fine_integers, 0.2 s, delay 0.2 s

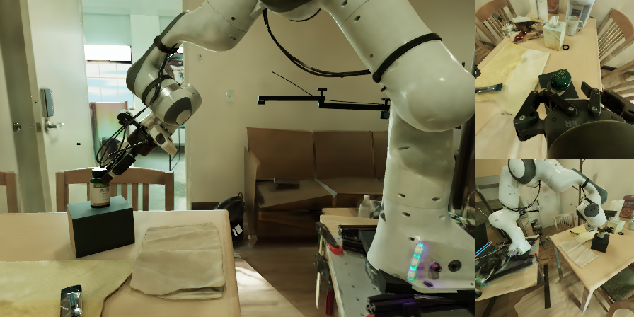R 743 -153 190, 66 34 -67, 47 -88 2, 76. Camera 249 616 434, 15 -96 -22, -99 -16 2
74260,-15265,19045,-26312,-6745,-11742,7597

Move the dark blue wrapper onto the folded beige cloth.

66349,-7990,21760,-25158,-12740,-9155,7987
